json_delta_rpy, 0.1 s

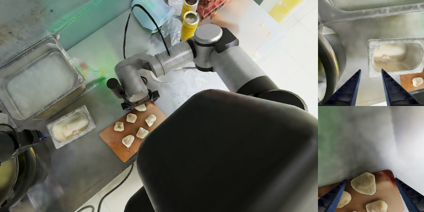R 318 -49 13, 0 0 -100, -35 -94 0, 103. L 438 327 150, 14 -17 -97, -19 -97 14, 45. Camera 138 6 784, 16 -14 -98, -67 -75 0

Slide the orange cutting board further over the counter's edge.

{"right": {"position": {"x": -1.0, "y": 2.6, "z": 0.0}}, "left": {"grip": 0.42}}
